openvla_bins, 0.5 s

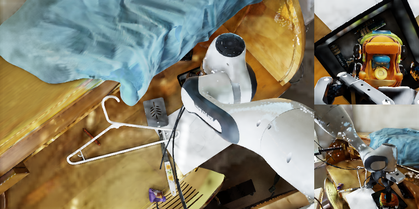R 176 -65 932, 2 22 98, -99 -13 5, 81. Camera 968, 0 -23 -97

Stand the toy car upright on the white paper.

128 131 139 128 128 128 255
